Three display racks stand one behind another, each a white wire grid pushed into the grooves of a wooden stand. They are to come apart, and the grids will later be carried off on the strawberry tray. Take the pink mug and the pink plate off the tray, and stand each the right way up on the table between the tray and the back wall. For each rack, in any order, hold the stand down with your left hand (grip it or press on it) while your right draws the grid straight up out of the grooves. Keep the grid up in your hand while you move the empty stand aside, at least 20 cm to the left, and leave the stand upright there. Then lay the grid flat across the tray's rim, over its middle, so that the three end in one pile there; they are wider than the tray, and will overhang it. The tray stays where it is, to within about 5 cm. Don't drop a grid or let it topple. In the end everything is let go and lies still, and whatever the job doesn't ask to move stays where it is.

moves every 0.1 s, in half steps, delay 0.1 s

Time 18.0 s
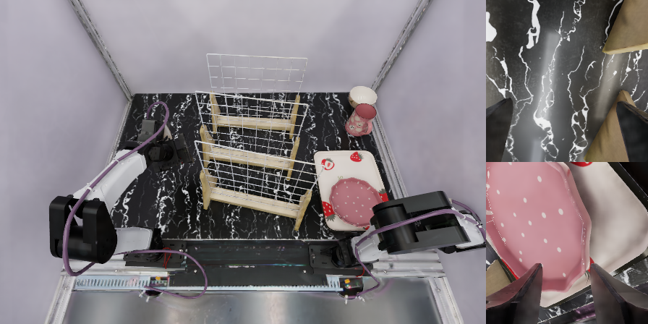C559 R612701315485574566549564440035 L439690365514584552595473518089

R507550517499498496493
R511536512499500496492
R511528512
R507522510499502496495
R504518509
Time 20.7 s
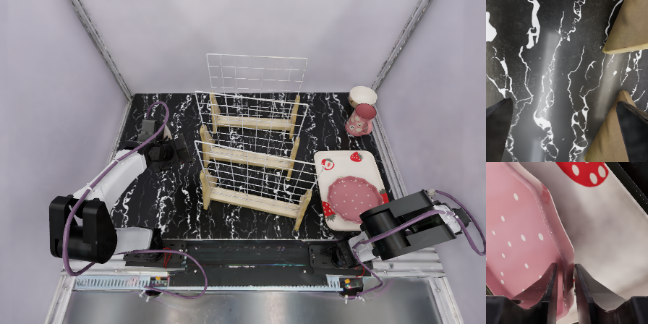C559 R610702321494581558560549437014 L439690365514584552595473518089

R495420496452508465490
R495416496451512463490
R497412495450514459490
R498408494452518458490
R499402491452520455490
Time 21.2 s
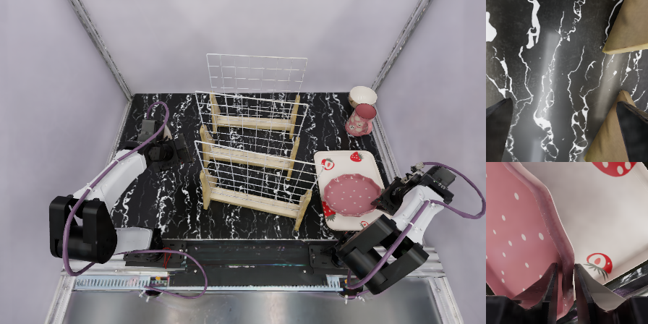C559 R606691325509592538571521433013 L439690365514584552595473518089

R499390491456520453490
R503380491459520450490
R510384486470522455489
R515390480479522461491
R517416479494520473491
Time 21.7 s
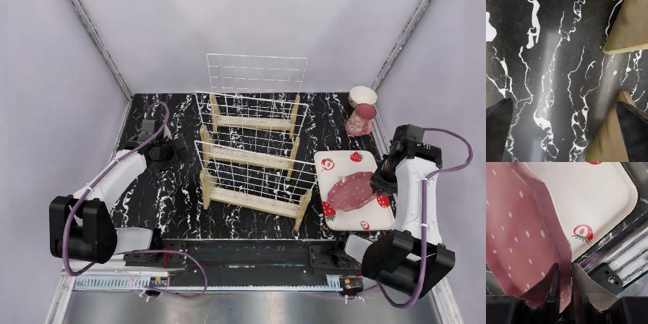C559 R602673328532594513573484434010 L439690365514584552595473518089

R518440480499518481491
R517462486503514486491
R514466493504510488491
R514466500507508488491
R515466504509508489491
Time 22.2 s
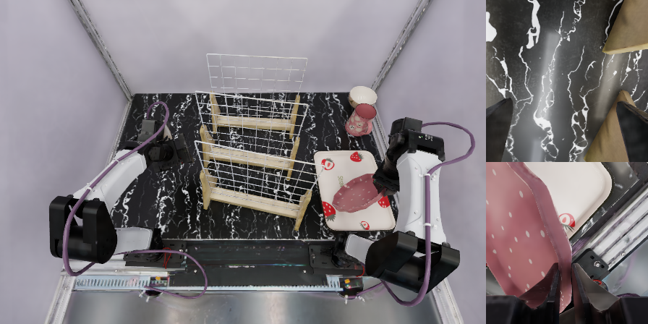C559 R603669325537593507569478431010 L439690365514584552595473518089

R513470505510506490491
R511478505507504493491
R506488501504502495491
R503494498
R501496497
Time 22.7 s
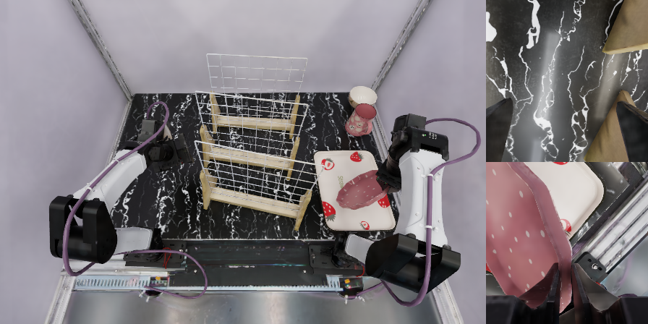C559 R605665325541591509566477429010 L439690365514584552595473518089

hold
hold
hold
hold
hold
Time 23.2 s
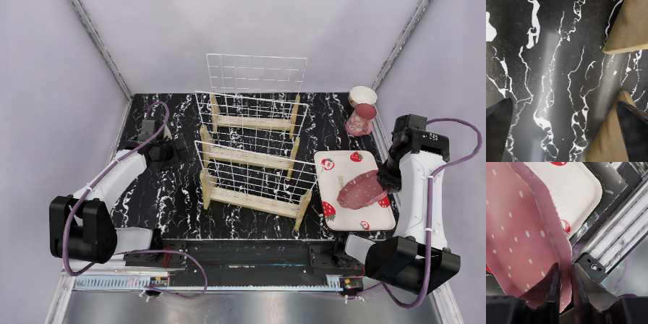C559 R605665325542590510566477428010 L439690365514584552595473518089

hold
R497494528
R497488556502500499491
R493486582
R491490598503504498491
R491496590503506498491
R490498589503508498491
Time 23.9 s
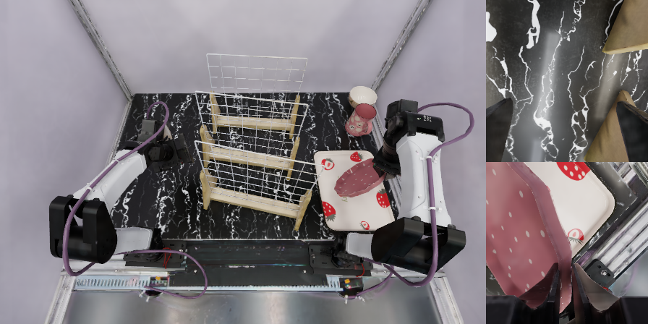C559 R603662338542590511567477430010 L439690365514584552595473518089

R490502589505508497491
R492504588505508497491
R489510590506506498491
R488512593508508502491
R488512593510506500491
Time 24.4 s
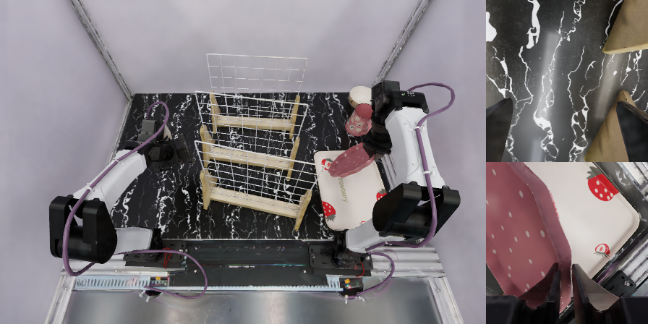C559 R600662354543590512566479428010 L439690365514584552595473518089

R488512596514506503491
R484514598515506504491
R485514595516506506491
R485516602517506508491
R484518605519506506491
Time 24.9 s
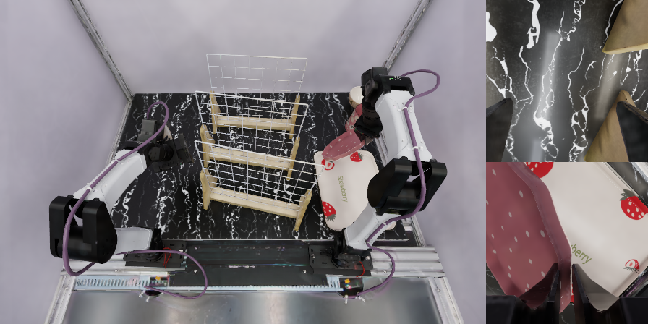C559 R598664371542589517564484425010 L439690365514584552595473518089

R484516601518504509491
R483518603521504510491
R484520605522504511491
R485518599521504510491
R484522605522504511491
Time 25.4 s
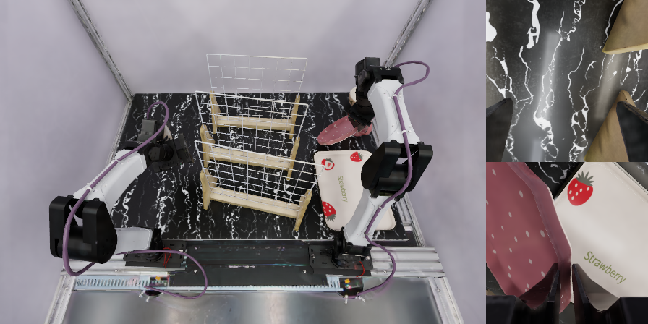C559 R598667387541588523562491422010 L439690365514584552595473518089

R484522608522502511491
R484520601522502511491
R486522604524502510491
R484524605525502512491
R484520598525502512491
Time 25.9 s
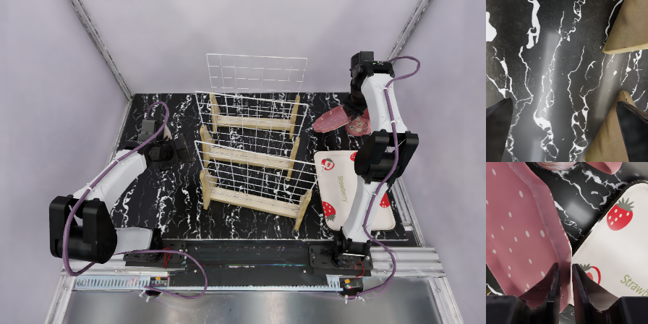C559 R597671402539588529560499420010 L439690365514584552595473518089

R486524604528502513491
R485526607528502513491
R484522598527502511491
R486526604529502511491
R483530603529502511491
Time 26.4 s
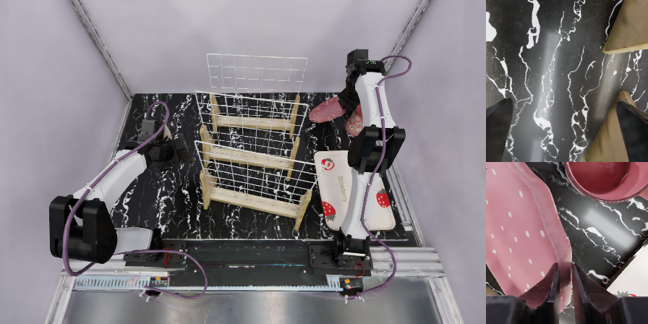C559 R597678416537586535558508419010 L439690365514584552595473518089

R484522593528502513491
R480524574531508513491
R479524548532514512491
R475522527535522512491
R472504516539526512491
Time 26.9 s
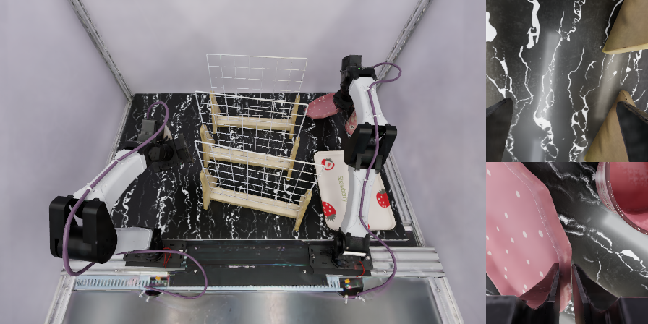C559 R597688424536584540551518416010 L439690365514584552595473518089

R471504510541532511491
R473508511541538511491
R475514512542544512491
R478520510543548514491
R480524509542550515491
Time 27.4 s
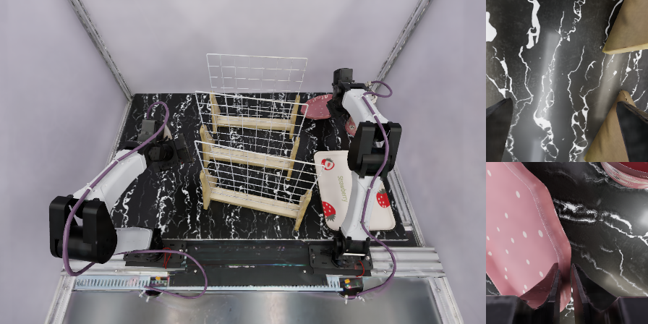C559 R591694421540580545531535412009 L439690365514584552595473518089

R480524506540552516491
R481526508538552520491
R483532507536550521491
R493518504528538517491
R498518504525530515492
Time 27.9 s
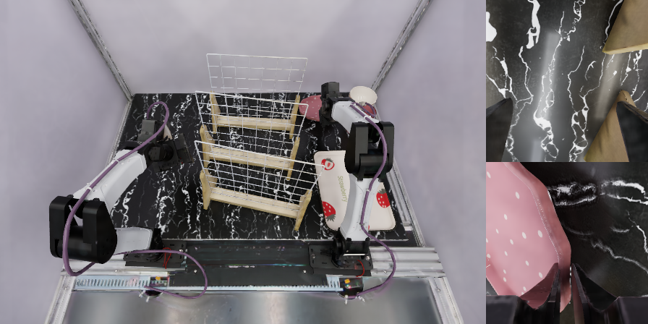C559 R585702421543577547502552414009 L439690365514584552595473518089

R501520502519524514492
R499524503518522512492
R498524501515518512492
R498526501512512507492
R498528501509508503492
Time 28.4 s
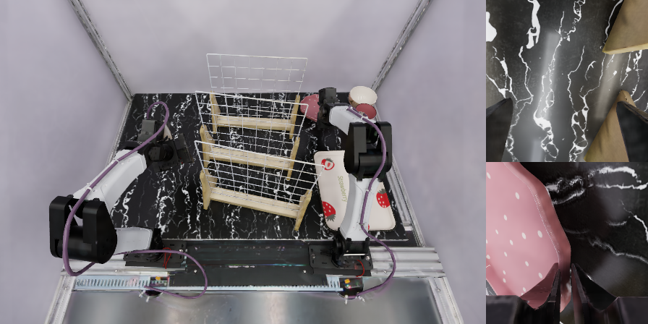C559 R585705422543576548488557419009 L439690365514584552595473518089

R500530500507504503492
R499534498504504502492
R499538498
R499536496
R499536496
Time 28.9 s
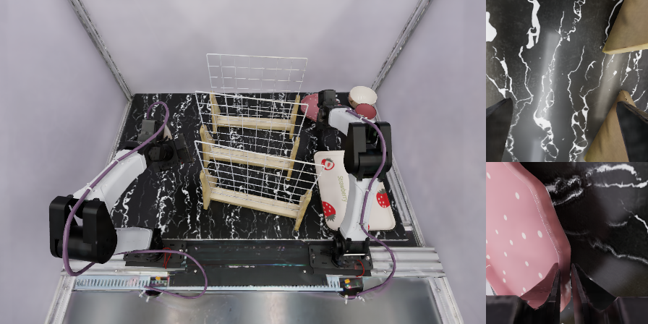C559 R585705422543576549487559421009 L439690365514584552595473518089

R499536496
R499534496
R499534496
R499534496
R499532496
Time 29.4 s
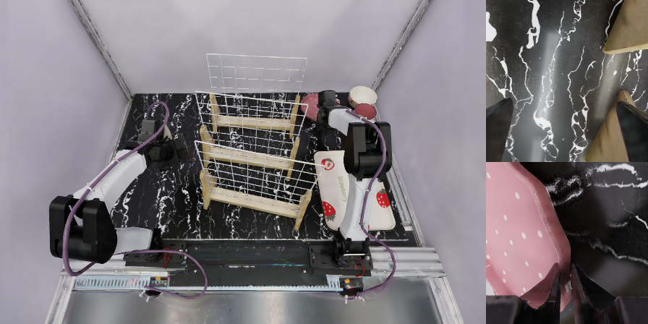C559 R585706423543575551486561422009 L439690365514584552595473518089

R500528493
R499524488494500499492
R497522485492498498492
R499520484490498500492
R499518484490498500492
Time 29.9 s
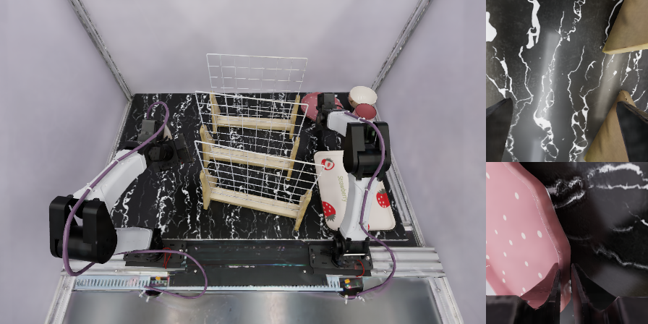C559 R585707424544573552485563424009 L439690365514584552595473518089

R499518484490498500492
R499516484491498501492
R499516484491498501492
R497516485491498501492
R498514487491498501492
R498512489493498500492
R499510491494498502492
R498508494
R498504497
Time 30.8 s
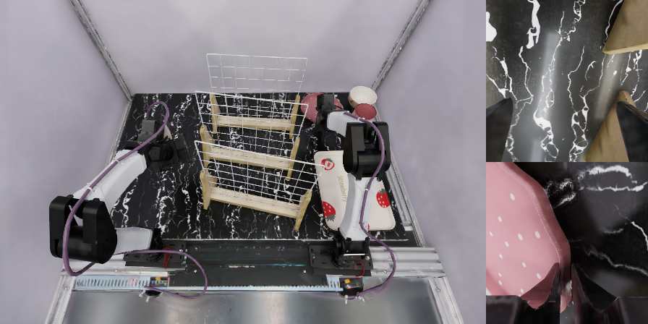C559 R585709423544574550485561423009 L439690365514584552595473518089

hold
R498502497
R498502497
R496502498
R496502498
R496502498498498501514
R498502497498498501512
R499502498499498498510
hold
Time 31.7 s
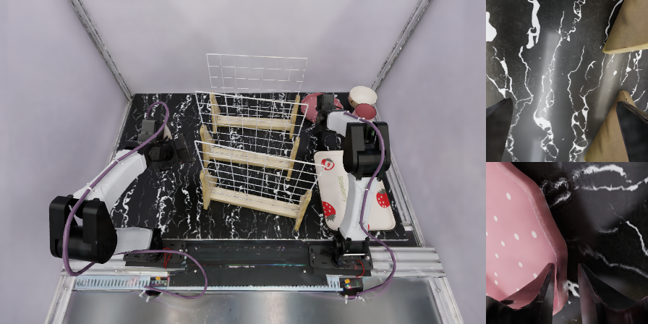C559 R585709422543575550485561422019 L439690365514584552595473518089

hold
hold
R501492502501500502513
R501484502501500502513
R499474496500500500522
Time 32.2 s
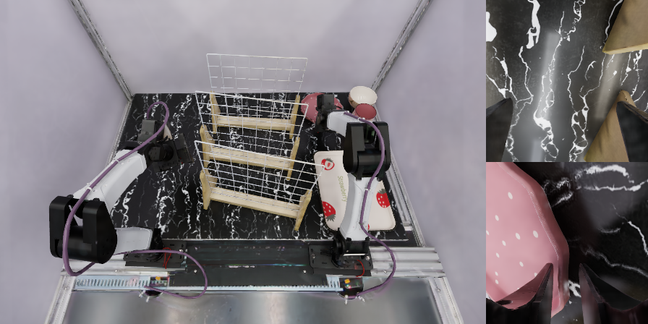C559 R585708423543574551486562423030 L439690365514584552595473518089

R497466488497500499514
R496446476497500499510
R497430471
R504410459502496499500
R510390454508488497500
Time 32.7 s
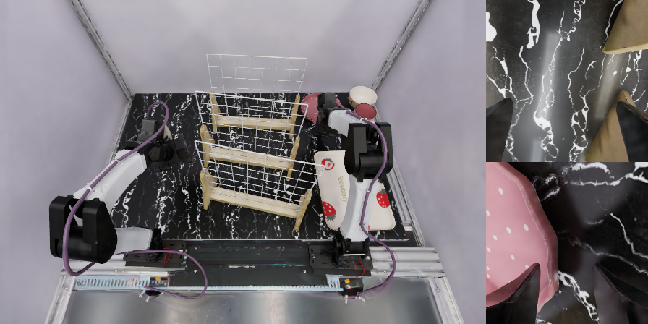C559 R584708416541580544487553416044 L439690365514584552595473518089

R516370460515482497500
R519358468522478497500
R526356475528476495500
R526366468528474495500
R518388488528480495500
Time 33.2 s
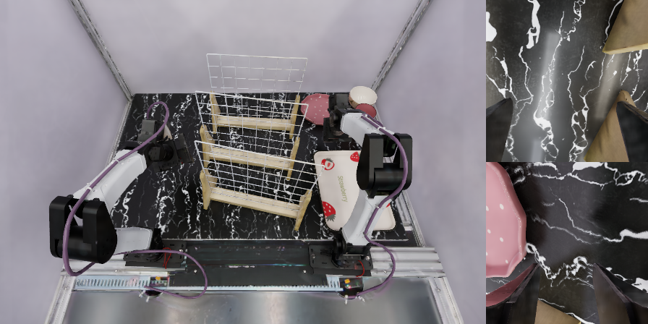C559 R585697399532584544500547412044 L439690365514584552595473518089

R514394485529478493500
R513398479529474493500
R514398464529472493500
R517396486533480492500
R513398487537478490505
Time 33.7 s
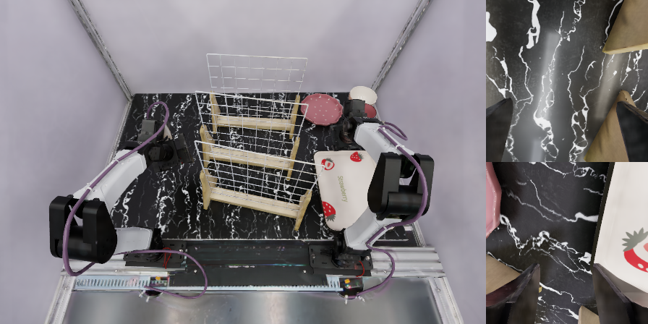C559 R586691387524585547513545412044 L439690365514584552595473518089

R507408478535474488505
R509414463533470488500
R509404463538468484500
R504402463540466480500
R499412462537468480500
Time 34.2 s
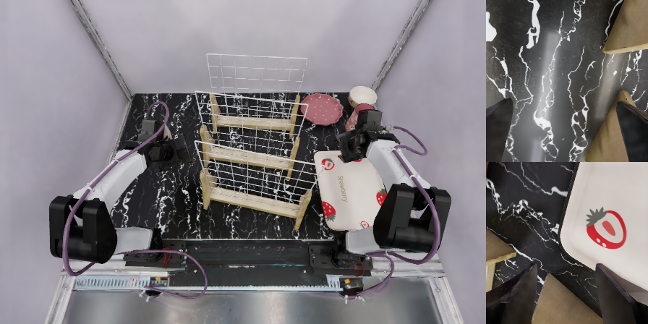C559 R585684372515582555532549419048 L439690365514584552595473518089

R494418458536468478505
R492422460535470476505
R492426460535472476500
R489426459534472475500
R487426456532474473500
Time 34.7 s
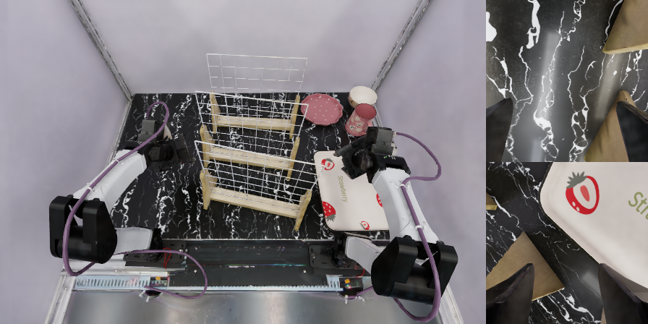C559 R580678356508577563553550432053 L439690365514584552595473518089

R485428452531474471500
R484426448530478473506
R483426446528480474506
R483428446525484473505
R492438467524490479500
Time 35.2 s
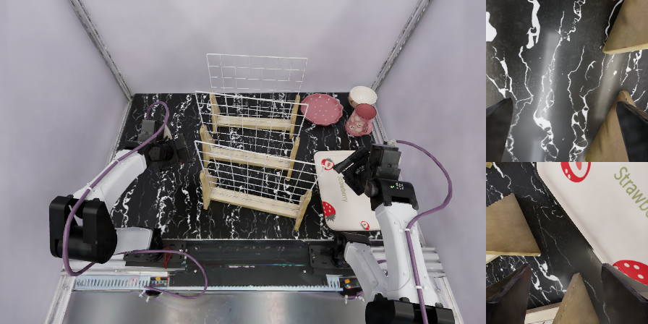C559 R576673342506572569568547445058 L439690365514584552595473518089

R492440464523492480500
R492436464525492480500
R485430452525488480500
R490426471529492485500
R491420470531492489505 L502498496496496498500
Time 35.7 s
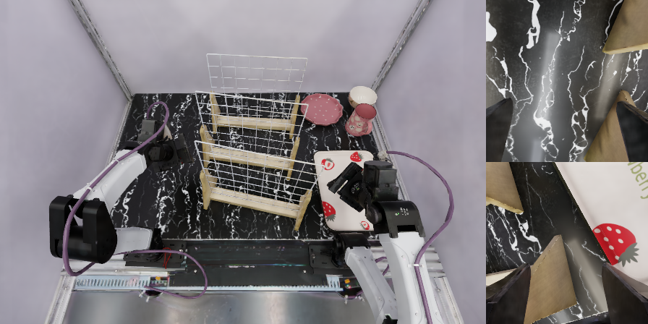C559 R569671326500573569582539459059 L439690365514584552595473518089

R487420470530488491505 L505494494494490495500
R483424471530486494500 L506492491493490493500
R478420471534480501500 L512486485485480488500
R481422476533480506500 L516476482482472484500
R475418485535478512505 L521470478478464481500
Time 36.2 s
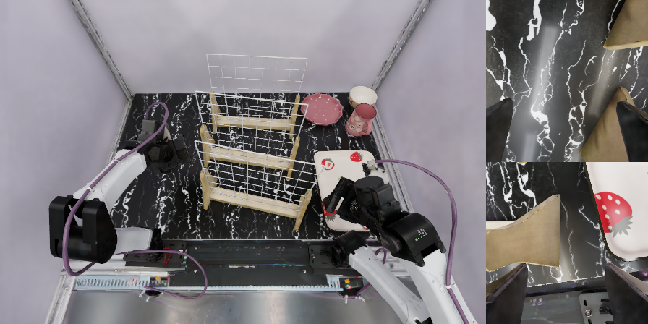C559 R563669314489573567594531483064 L440690363514586548592471526089

R469414494536476517505 L524472472473458477500
R455408509539478522506 L525476466468456478500
R442404518540478526500 L526476463465454478500
R424400527544488528505 L525480466468458478500
R414402537543504531500 L524482467469462480500
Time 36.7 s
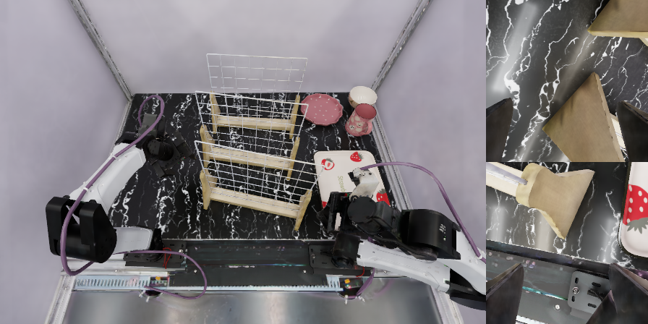C559 R554663307465569564594526523071 L444684359514591539579466550089

R407402544542514534500 L521484467472466483500
R401406543540522541500 L523482470473468482495
R393406539539520543500 L524480472476470482495
R378406527539512546500 L523482473476470482500
R395412520531512546500 L519486478478478486500
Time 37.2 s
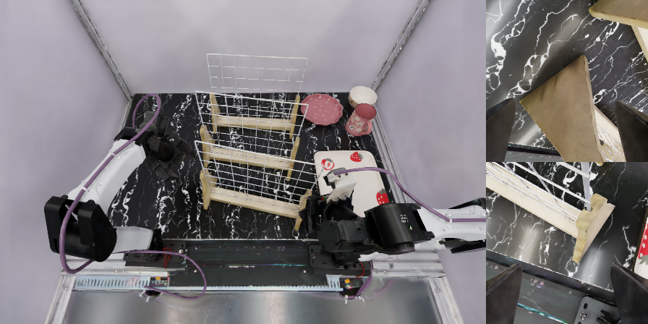C559 R540660310467558575594513532073 L447682355515594531565467568084

R394420521531514546500 L519484478478478486500
R392426523534516542500 L520482477478476486500
R379432524537518540500 L524480474477474484500
R395436520531516539500 L520484477481480486500
R399446525531518539500 L520482477480478485500
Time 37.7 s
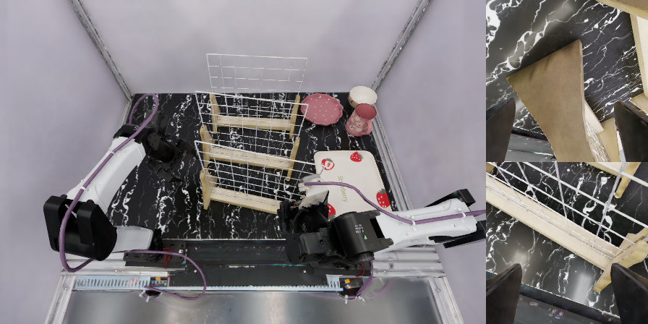C559 R525661312471547583595502532073 L449679353519595524553469579084

R403450532533520538500 L522480475478474486500
R402458537537522533500 L524476474477472484500
R407472544536524529500 L525476473477472484500
R421472547534524528500 L523478473477474484500
R435466547531522532500 L519480475478478486500
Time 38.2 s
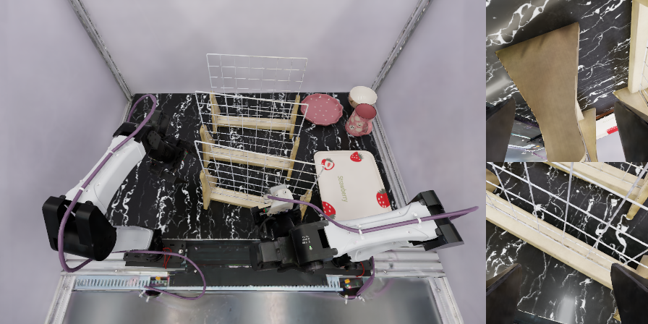C559 R512666315478537590596493526073 L452677350522596518540474588084

R445466540529520531500 L518480476482480488500
R453462534527516532500 L515482480485484488500
R461462531524516532500 L514484481486488490500
R467462530523514530500 L510484483487490492500
R470462527522514529500 L510482483490492492500
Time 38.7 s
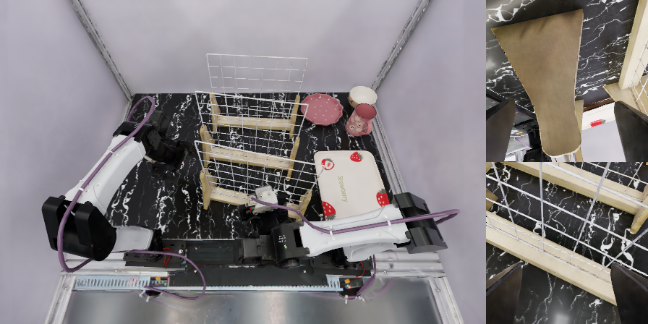C559 R507669320483530594597489521073 L454676348525596514530478593084

R472462526522514529500 L510484486491492494500
R474462525520514530500 L509486484491492494500
R475464527520514530500 L509484484491492494500
R476462526520514530500 L510484486491494494500
R479458522519512528500 L508484487491494494500
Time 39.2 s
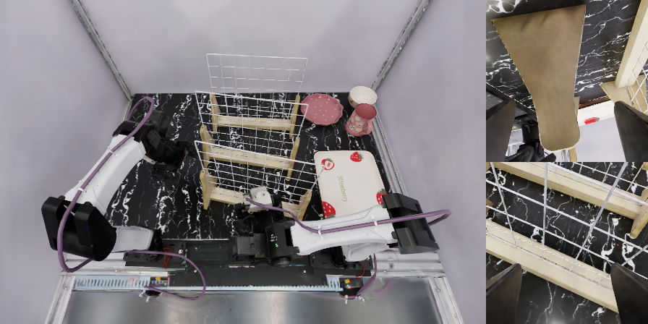C559 R506672322487528595597486518073 L455675347526596512526481595084

R478454517517510529500 L508486487494496495500
R478452515517510532500 L507488488495498496500
R478450515517510532500 L505490487495498496500
R481450515517510532500 L505490487495500496500
R480454513514508531500 L505490489
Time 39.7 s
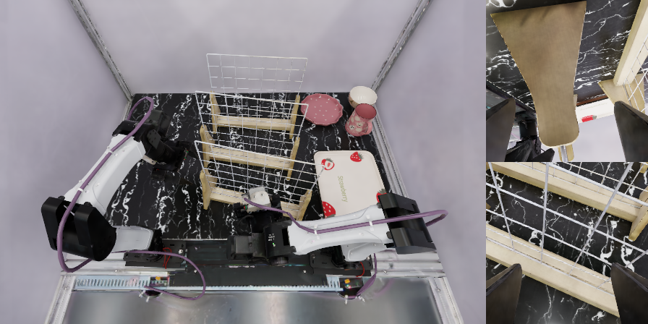C559 R506671323488525596598486516073 L455675347527596511525482595084

R482458510512508528500 L504492492
R485466506509506523500 L502494496
R489474502506504515500
R493482500502500511500
R497494499
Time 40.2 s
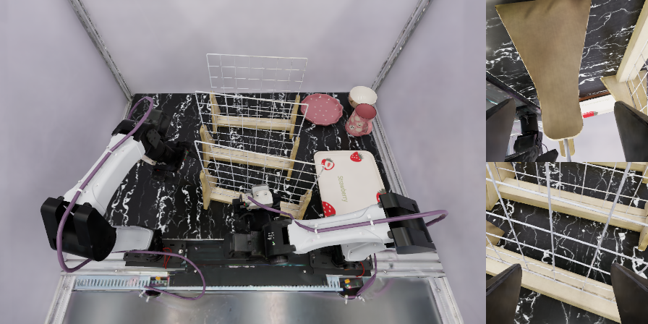C559 R503666324489518598599498512073 L456674346528595509525483595084

hold
R504502499
R506504498498498494500
R506508498498498494500
R506510498498500494500
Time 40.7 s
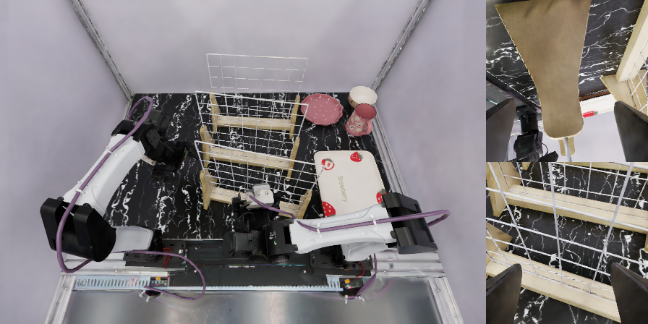C559 R503665324488517598599500512073 L456673346528595510525483595084

R504510499498500494500
R504510499498500494500
R502508499
R502508499
R499508498
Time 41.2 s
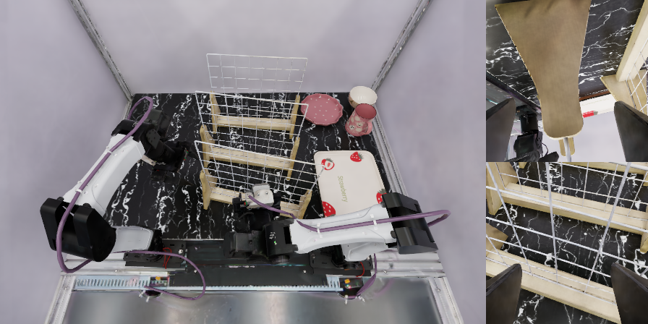C559 R504665324488518598599498512073 L456673346528595510525483595084

R499506498
R496506498
R496504498
R494504499
R494502499
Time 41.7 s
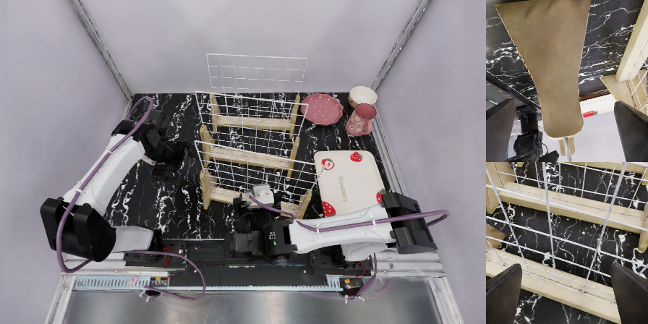C559 R504666324489518598599497512073 L456673346528595510525483595084

R496500498
R496498498
R497498499
hold
R500498514501508502500 L515498494
R502498528499518503500 L531496486
R506498544501524502500 L539496486500498500493
R512496557501526502500 L535498488501494502493
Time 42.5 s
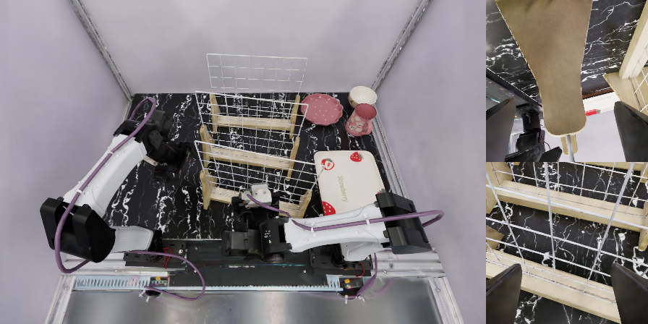C559 R503667327494519598600497506073 L460673343529595509528483595082

R519496550503520501500 L522502497501492502493
R517492539503512501500 L516504502499492503500
R507490524503506501496 L508506504499492503500
R504490517 L503506505499494503500
R505494511 L502506506499494503500
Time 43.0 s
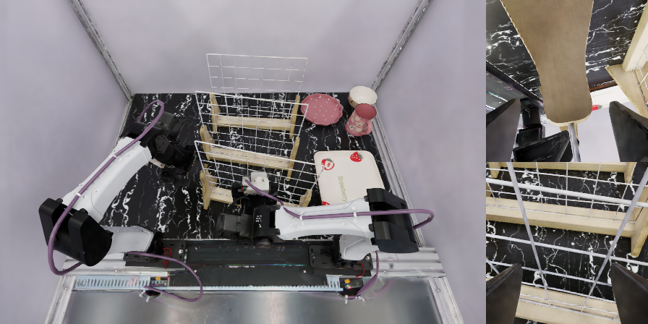C559 R505667334503519598600498497071 L464672342530595509526483595076

R508494509 L501506504
R509496506 L501506504501496502493
R512498504 L501506504501496502493
R514498503 L501506504501498502495
R514498503 L499506503
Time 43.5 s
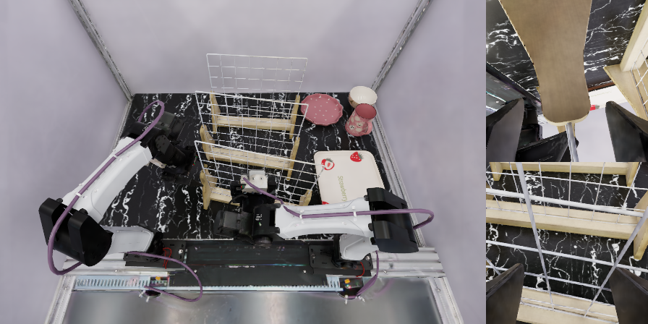C559 R504667335503518598600498498070 L464672343530595510525482595070

R512498504 L498506501
R507494503 L497506499
R504496502501500502460 L497506499499498503465
R500498500500500500460 L499506498498500501465
R500500500500500500460 L498506497498500501475
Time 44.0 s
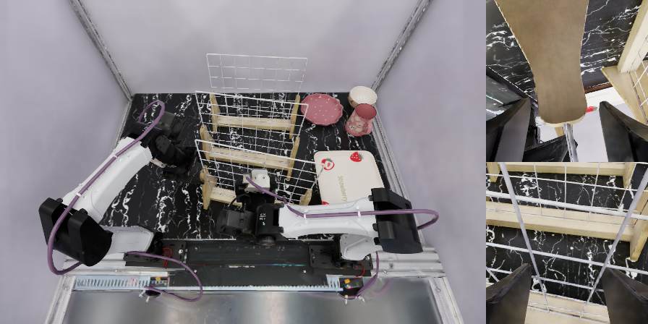C559 R505666335503518598600498497048 L464672343529595511524482595041

R500500500499500498460 L498506497498500501494
R500500500499500498460 L498506497498500501494
R500500500499500498460 L498504497498500501494
L501512497498500501506
R502500499 L502518496
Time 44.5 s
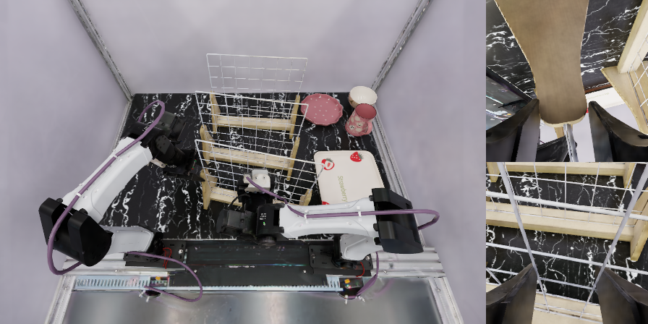C559 R505666335503518598600498497048 L464672343529595511524482595041

R502486499 L502516496
R500472500 L502516496
R499454498 L502516496
R497438499 L502516496
R499422498 L502516496
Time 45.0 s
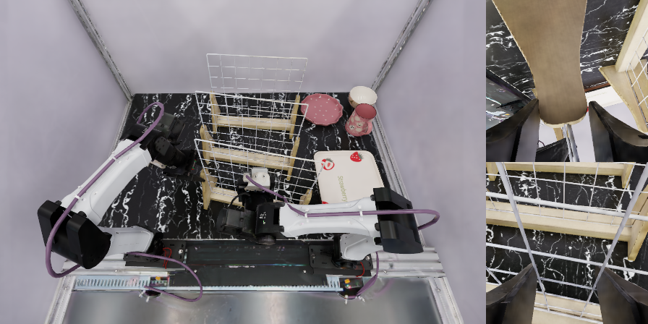C559 R505664335503520598600496497048 L464672343530595512523480595041

R500412500 L501516497495502503500
R502398499 L501516497495502503500
R503386498505500504490 L498516497495500503500
R504408499506502505490 L498516497495500503500
R506408498506502505490 L498516497495500503500
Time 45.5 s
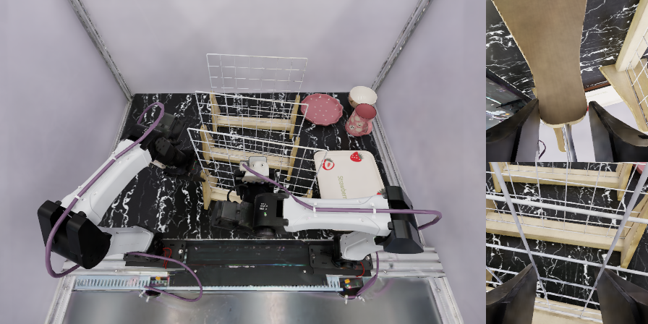C559 R504650335503521598600496498048 L465672343530595512523480595041

R506406498505502504490 L498516497495500503500
R504404499506502505490 L499516496495500503500
R502402499505500504490 L498516497495500503500
R502416499 L498516497495500503500
R499422498 L498516497495500503500
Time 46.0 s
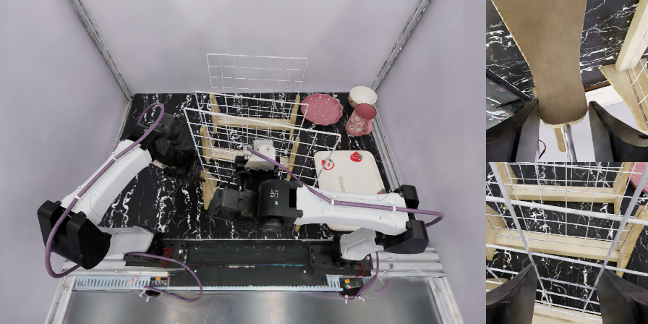C559 R505634335503521598600499498048 L465672343530594513523480595041

R496440501505502497490 L498516497495500503500
R497452499505502497490 L498516497495500503500
R497462499505502497490 L498516497493500504500
R497460499 L498516497495500503500
R496460501506500501490 L498516497495500503500
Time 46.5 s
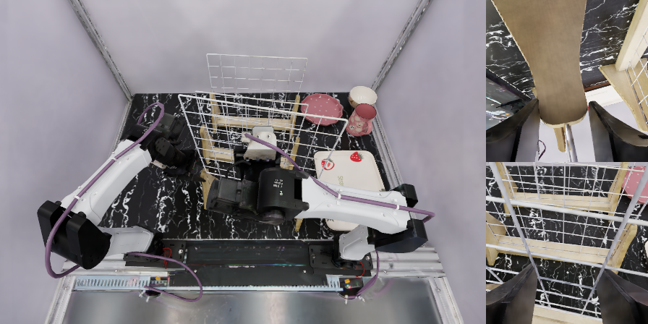C559 R505625335503521598600496497048 L465672343530594513523480595041

R494462499507500503490 L498516497493500504500
R493466500507500503490 L498516497495500503500
R493468500506502501490 L498516497495500503500
R491468501506502501490 L498516497493500504500
R491472501506502501490 L498516497495500503500
